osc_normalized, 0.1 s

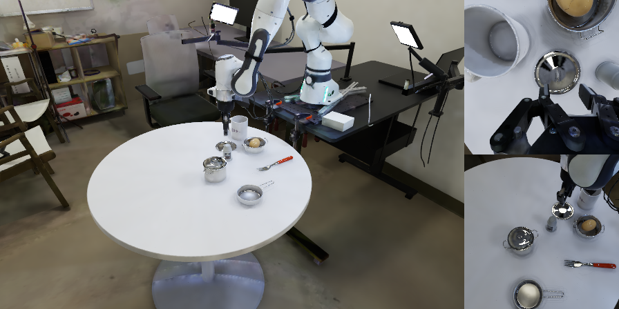R 476 -87 85, 0 -1 -100, 56 83 -1, 49. Camera 1220 1002 799, -49 -69 -54, -81 58 0

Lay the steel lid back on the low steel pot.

[-0.001, 0.003, -0.074, 0.007, -0.001, 0.031, 0.36]
